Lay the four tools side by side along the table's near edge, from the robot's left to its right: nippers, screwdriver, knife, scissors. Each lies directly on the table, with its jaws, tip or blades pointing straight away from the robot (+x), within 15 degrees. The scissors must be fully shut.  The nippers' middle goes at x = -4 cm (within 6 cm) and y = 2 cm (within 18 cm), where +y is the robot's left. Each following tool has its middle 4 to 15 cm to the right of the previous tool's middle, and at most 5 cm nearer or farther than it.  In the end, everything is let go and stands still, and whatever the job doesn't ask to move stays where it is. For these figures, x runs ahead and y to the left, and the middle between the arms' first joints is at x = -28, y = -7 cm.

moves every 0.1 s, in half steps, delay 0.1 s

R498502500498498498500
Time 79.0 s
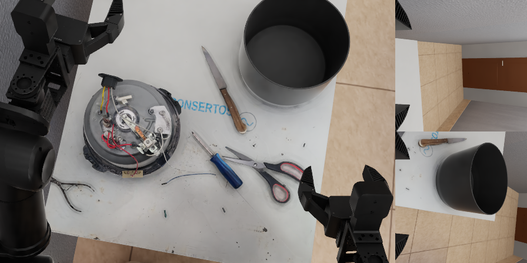C578 R563716281500561579600499501094e569705162 L457683352529527592595501470095e428709230

R494506501495496495500
R488510502490492490500
R480514502483488487500
R474516505480484483492e601484588
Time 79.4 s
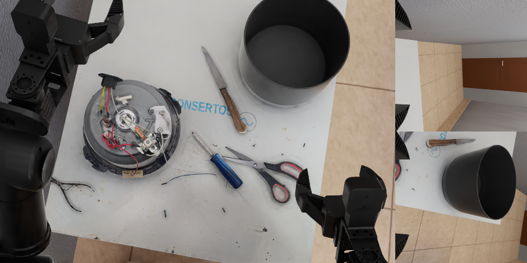C578 R560718280499566575600494506094e572705167 L457683352529527592595501470095e428709230

R487522507475482478492e626462602
R483528505471478475490e616454616
R482532503466476474493e614440622
R480534502467474476493e605426622
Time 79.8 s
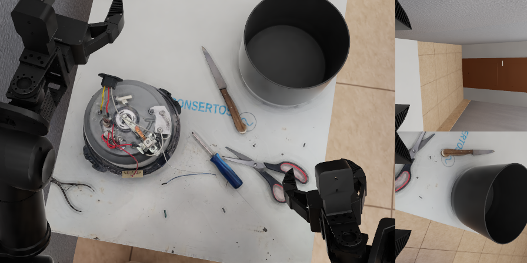C578 R554722280499576565597485520085e588700183 L457683352529527592595501470095e428709230

R484534503469474478495e581424611
R480530504474474481493
R476526505475476485495
R476526505475476485493e514444593
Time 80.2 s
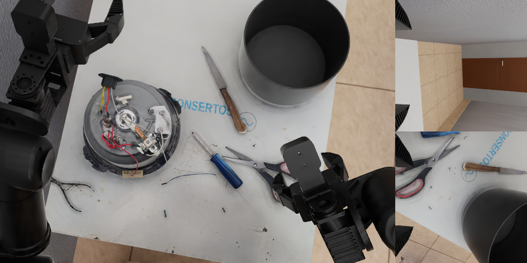C578 R550728280499588547589479541078e602687205 L457683352529527592595501470095e428709230

R479526506477474486495e507444590
R478524504475474489493
R478524504475474489495
R479524506475474489493
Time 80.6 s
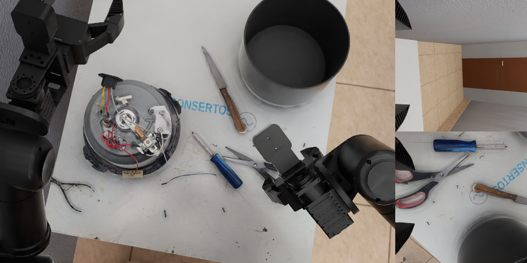C578 R544733280499595530577481561071e602678223 L457683352529527592595501470095e428709230

R478524504476474490495e479440580
R478522504478476494489e488424574
R488512511484480493491
R491510506487482494494
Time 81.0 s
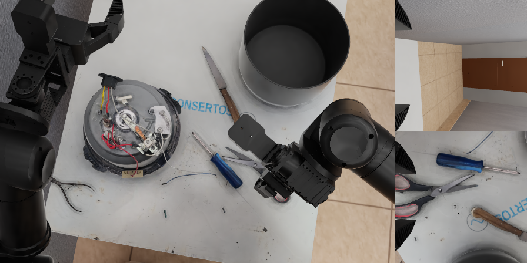C578 R539739280500599513564490577062e598668237 L457683352529527592595501470095e428709230

R496506503493490497500
R497504505495492497500
R492508500492490500500e488470523
R491506504492490500500
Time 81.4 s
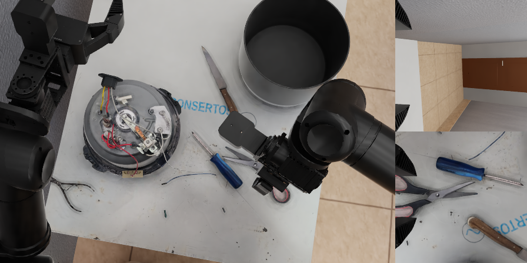C578 R537741280500600506557495582058e595662244 L457683352529527592595501470095e428709230

R493506503491490498500
R492508500491492498500
R496504503496492499500
Re496480509
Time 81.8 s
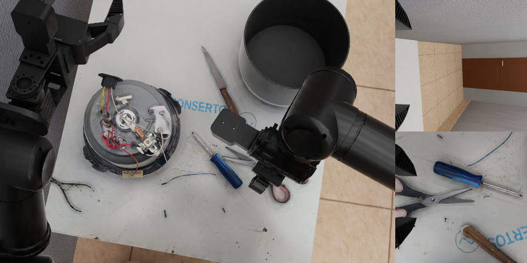C578 R535742280501600500551500586058e592658247 L457683352529527592595501470095e428709230

Re499484506
hold
hold
hold
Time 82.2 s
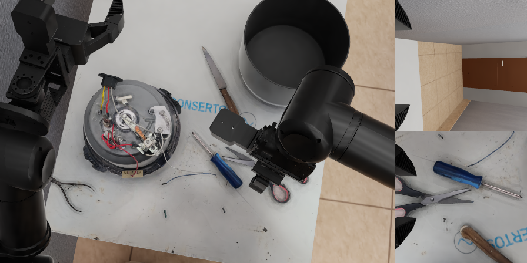C578 R535742281501600500550500587058e592656248 L457683352529527592595501470095e428709230

hold
R502506500
R502510500
R504524499498502500500
R506536499e499486504
R507542497e499480506
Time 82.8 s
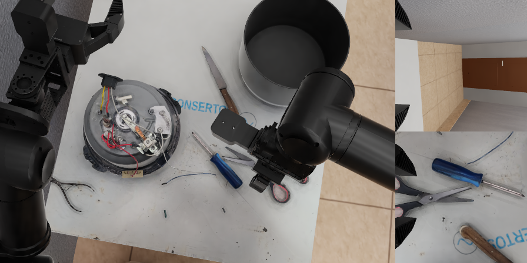C578 R535745281500600499550501586058e592656248 L457683352529527592595501470095e428709230

R515538501501502496500
R510530500
R504526499
R500518498e494480509
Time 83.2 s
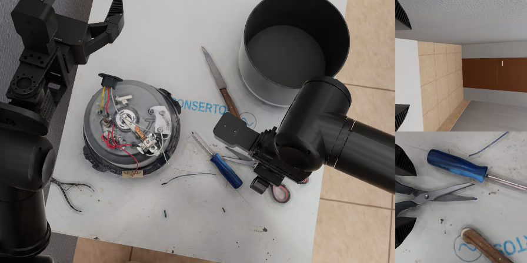C578 R537752281501600500551500586058e592655249 L457683352529527592595501470095e428709230

R500512498e494472511
R507500505500500498487
R505494503500500498487
R500492502500500500478
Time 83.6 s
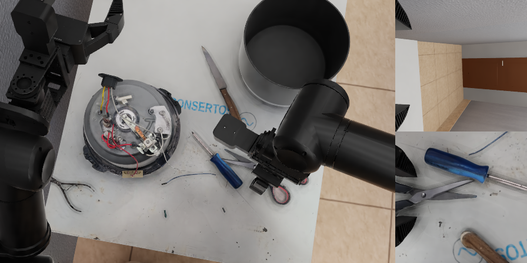C578 R537754280501600499551501586052e591652250 L457683352529527592595501470095e428709230

R500494502500500500484
R500498500500500500460e497480507
R500498500500500500462e497482507
R502500502502500500467
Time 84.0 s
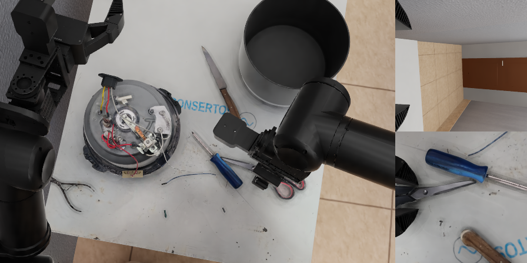C578 R537753281501600499552501586034e591650250 L457683352529527592595501470095e428709230

R500500500500500500467
R500500500500500500467
R500492502
R500482502
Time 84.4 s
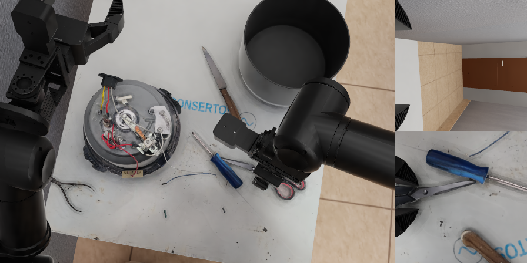C578 R537752280501600499551501586034e591649250 L457683352529527592595501470095e428709230

R500468502
R501460504
R501464504e501460504
R500472502e499460506
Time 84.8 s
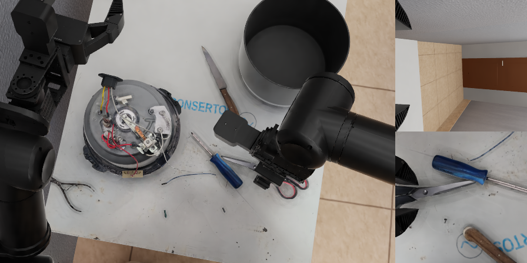C578 R537746280501600499552501586034e592646251 L457683352529527592595501470095e428709230

R505486503
hold
hold
hold
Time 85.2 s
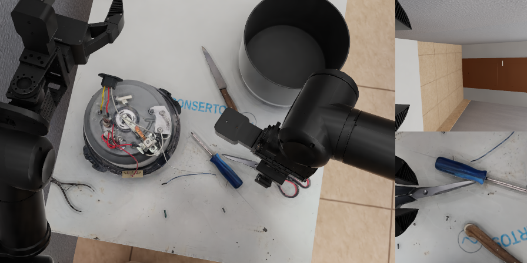C578 R537744281501600499552500586034e592642251 L457683352529527592595501470095e428709230

hold
R499500496500504500490
R501500494500508500490
R508500488500518500490
R513500481500526500490
R516502477500534500490
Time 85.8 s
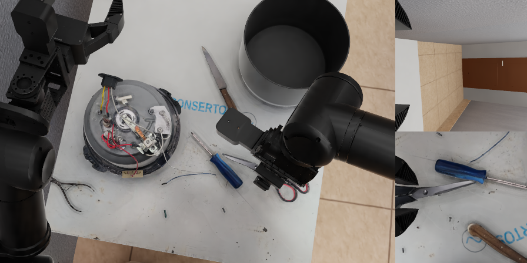C578 R537743279501600500559500581034e594642250 L457683352529527592595501470095e428709230

R517502470498538500490
R518502468498538498490
R516502468500536498490
R514504467500536500490
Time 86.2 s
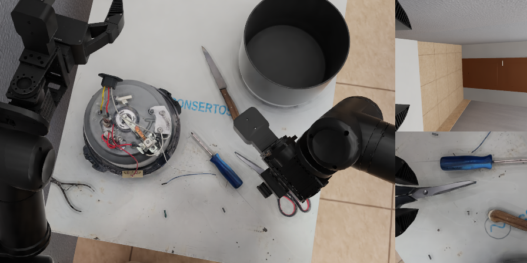C578 R540743274501600499579500561034e600643245 L457683352529527592595501470095e428709230

R516504466498538500490
R516504466498538500490
R514504467500538500490
R513504463498536500490
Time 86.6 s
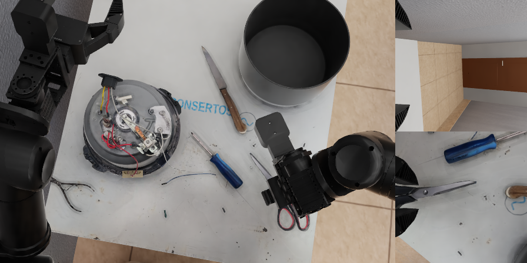C578 R543743268501600499593500536034e607644237 L457683352529527592595501470095e428709230

R513504463498536500490
R514504467498538500490
R512504465498538500490
R512504465500538500490e527522448
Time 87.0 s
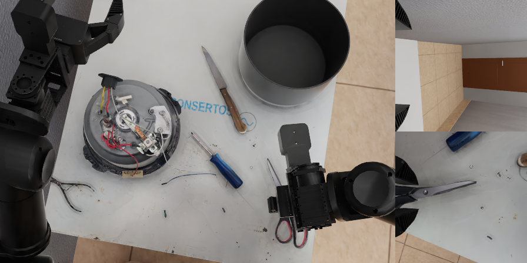C578 R546744262500600499600500509034e613647228 L457683352529527592595501470095e428709230

R511502461498536500490e524522446
R510506466498534502490
R509510472500532502490
R508520478498522500490
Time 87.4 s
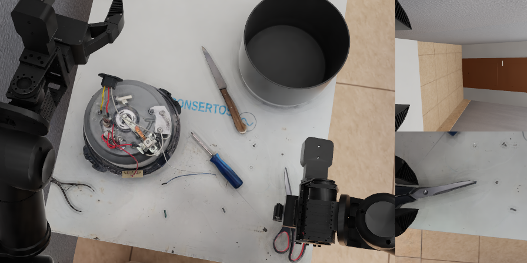C578 R548744256500600499598500483034e617650219 L457683352529527592595501470095e428709230

R503524483498510500490
R502524489500506500490
R503514493
R503512495
